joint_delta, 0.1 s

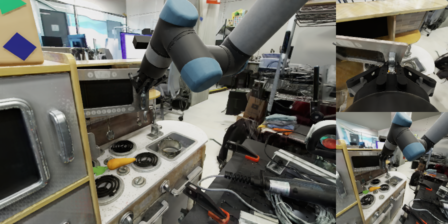R joints -187 -71 122 -185 -97 7, 638 30 341, 67 -20 -71, -28 -96 0, 18. Camera 198 403 473, 61 -71 -35, -75 -66 3

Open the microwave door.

R529486519501450548483
